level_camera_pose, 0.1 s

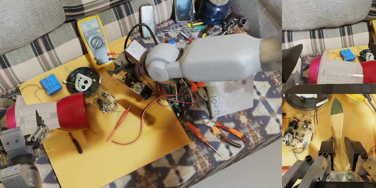R -58 1007 487, -40 88 26, 55 0 83, 20. L -331 838 295, -30 30 90, 95 2 31, 98. Camera 1076, 0 92 39, 100 0 0
R485752372460588526555500583020 L417709324470530590595502531098

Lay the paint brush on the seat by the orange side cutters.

R485752371460588526555500583003
